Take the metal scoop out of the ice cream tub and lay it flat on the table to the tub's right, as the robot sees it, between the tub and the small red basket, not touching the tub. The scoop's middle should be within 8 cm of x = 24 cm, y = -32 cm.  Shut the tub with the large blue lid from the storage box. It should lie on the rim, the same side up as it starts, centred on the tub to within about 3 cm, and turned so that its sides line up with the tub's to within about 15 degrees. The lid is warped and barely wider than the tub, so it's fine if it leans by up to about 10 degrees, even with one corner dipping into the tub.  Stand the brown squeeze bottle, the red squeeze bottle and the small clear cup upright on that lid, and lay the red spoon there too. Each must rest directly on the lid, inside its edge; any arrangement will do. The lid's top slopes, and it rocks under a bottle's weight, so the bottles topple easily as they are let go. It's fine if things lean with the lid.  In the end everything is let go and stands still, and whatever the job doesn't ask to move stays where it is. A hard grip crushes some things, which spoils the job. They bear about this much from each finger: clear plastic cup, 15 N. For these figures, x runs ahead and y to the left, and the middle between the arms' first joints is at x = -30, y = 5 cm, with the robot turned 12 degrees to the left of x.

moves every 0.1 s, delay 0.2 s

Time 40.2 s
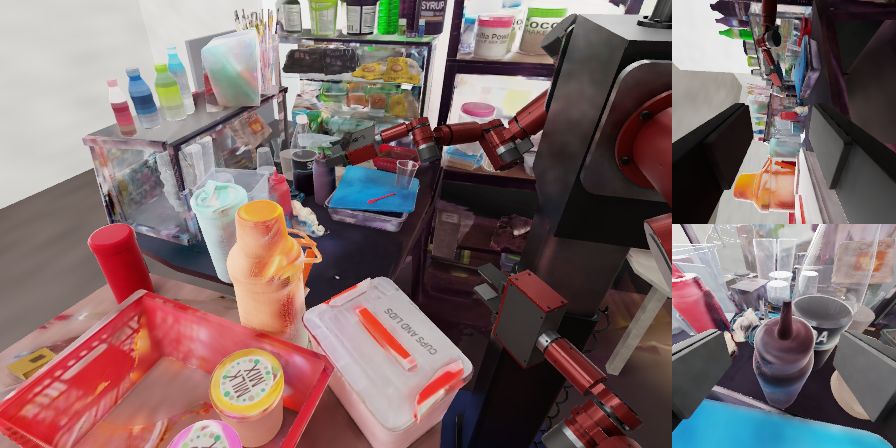C534 R491632526409541511512500599077e619618538 L570632389462499592505600503043e592610261

R489504500
R492503500
R495502500
R498501500
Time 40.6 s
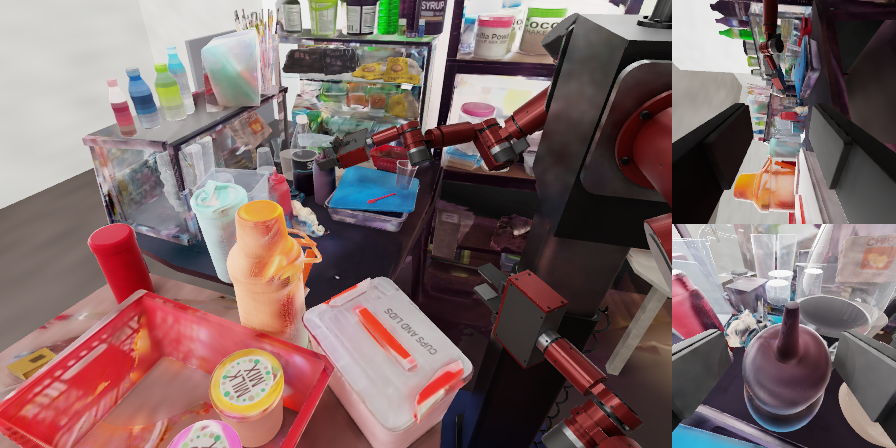C534 R485634526409541511512500599077e615617536 L570632389462499592505600503043e592610261

R499500500499499500490
R500500500499499500490
R500499501500500500481
R500500500500500500481
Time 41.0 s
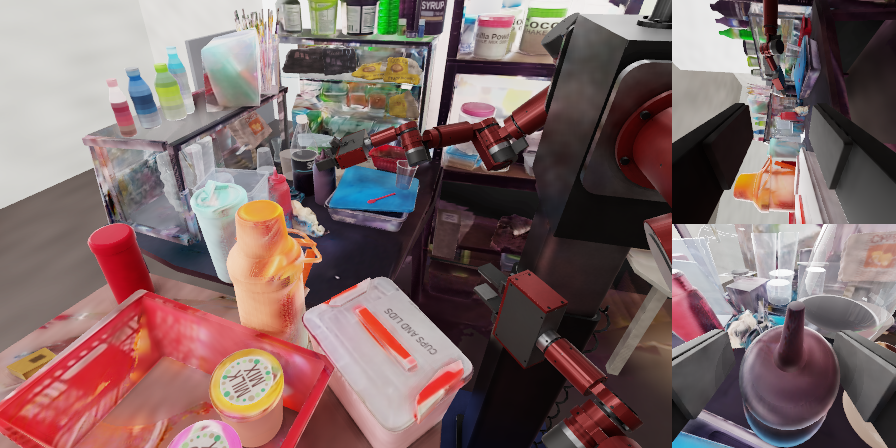C534 R484635526409541510511501599070e614616536 L570632389462499592505600503043e592610261

R500500500500500500481
R500500500500500500481
R500500500500500500490
R500500500500500500490
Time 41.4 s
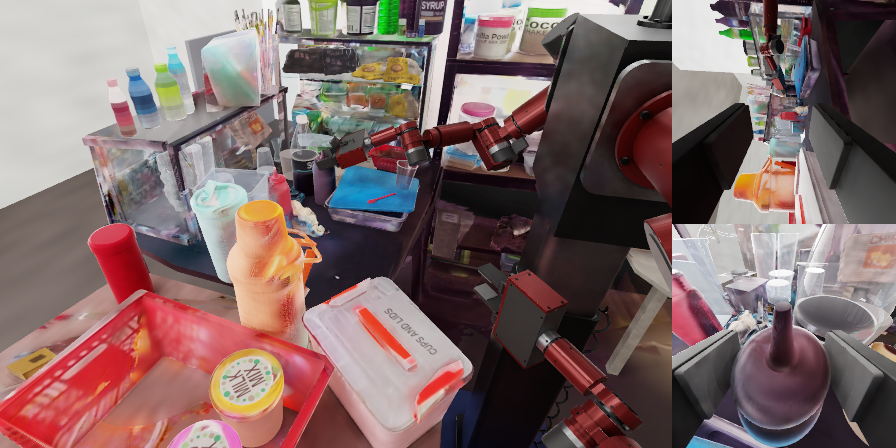C534 R484635526409541510511500599058e614616536 L570632389462499592505600503043e592610261

R500500500500500500490
hold
hold
hold
